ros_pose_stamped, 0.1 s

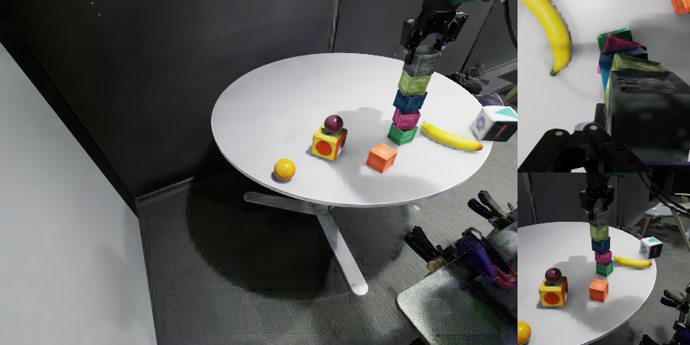R 570 -96 247, 0 0 -100, 29 96 0, 65. Camera 142 540 540, 66 -24 -71, -42 -90 -9
pose: {position: {x: 0.5700, y: -0.0961, z: 0.2470}, orientation: {x: 0.145, y: 0.989, z: -0.001, w: 0.000}}
gripper: {position: 0.0651}

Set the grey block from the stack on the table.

pose: {position: {x: 0.5659, y: -0.0956, z: 0.2487}, orientation: {x: 0.145, y: 0.989, z: -0.001, w: 0.000}}
gripper: {position: 0.0236}
